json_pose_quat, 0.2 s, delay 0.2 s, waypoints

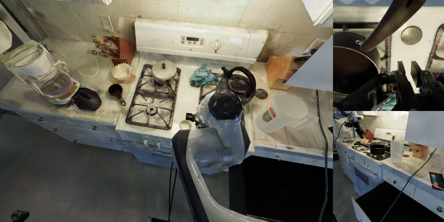R 621 113 199, 32 0 -95, 0 100 0, 16. Camera 331 209 804, 46 8 -89, 17 -99 0
{"arm": {"position": [0.621, 0.113, 0.199], "rotation": [0.163, -0.002, 0.987, -0.002], "gripper": 0.016}}

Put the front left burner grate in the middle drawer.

{"arm": {"position": [0.650, 0.179, 0.189], "rotation": [0.147, 0.000, 0.989, 0.000], "gripper": 0.012}}
